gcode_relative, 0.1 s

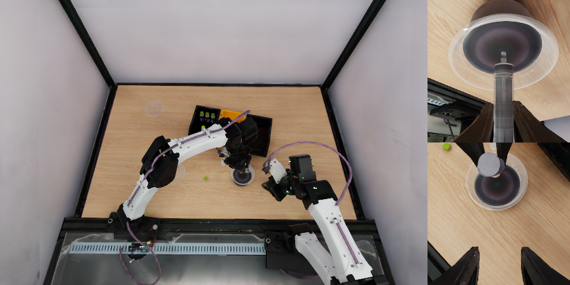R 184 -190 143, 33 46 -83, 77 -64 -5, 35. L 244 -103 106, -23 -39 -89, 83 -56 3, 15. Camera -133 -22 968, 49 5 -87, 11 -99 0

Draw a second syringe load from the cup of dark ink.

T1 G91 G1 X0.0 Y0.0 Z0.4 A0.0 B0.0 C0.0 S36.0
T2 G91 G1 X0.1 Y-0.1 Z-2.7 A0.2 B0.1 C-0.3 S0.0
